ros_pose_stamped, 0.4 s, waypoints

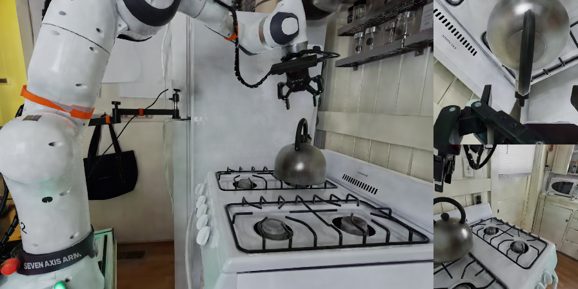R 735 109 296, 32 5 -95, -53 83 -13, 89. Camera 127 -488 293, 41 90 -17, 91 -41 2
pose: {position: {x: 0.7349, y: 0.1091, z: 0.2965}, orientation: {x: -0.287, y: 0.944, z: -0.022, w: 0.160}}
gripper: {position: 0.0886}

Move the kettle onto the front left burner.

pose: {position: {x: 0.7419, y: 0.1108, z: 0.2853}, orientation: {x: -0.289, y: 0.944, z: -0.024, w: 0.160}}
